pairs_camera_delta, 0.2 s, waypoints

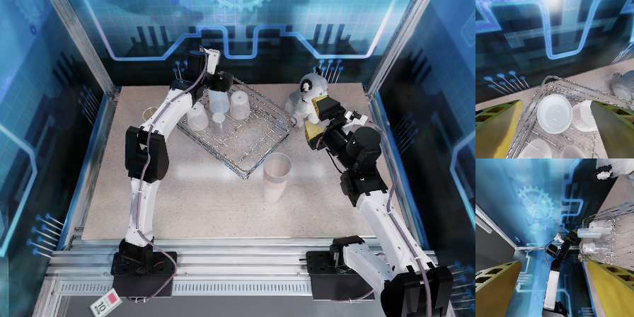R 203 -124 787, -49 -75 45, 1 51 86, 93. L -82 -305 1051, 29 -44 85, 95 27 -18, 92. Camera 961, -1 -51 -86

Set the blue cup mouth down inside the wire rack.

R: rotation rx=+0.0 ry=+0.1 rz=+0.1 grip=+1 | L: position x=-1 y=-1 z=-5 rotation rx=+0.1 ry=+0.1 rz=+0.0 grip=+1
